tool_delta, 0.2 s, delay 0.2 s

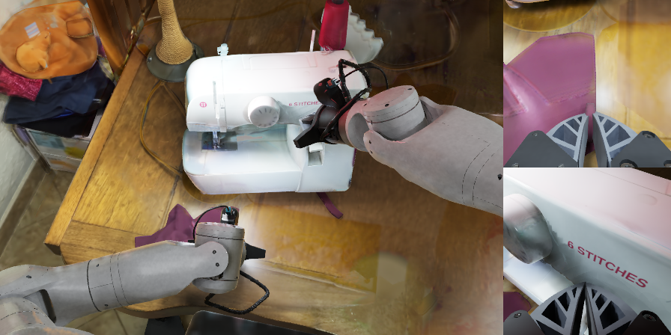R 106 762 535, -43 71 55, 80 1 60, 0. L -37 986 378, 5 91 41, 99 1 -12, 9. Camera 1005, 1 87 50, 100 -1 0

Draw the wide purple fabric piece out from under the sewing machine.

R500504500499501500500 L470499487499495500527
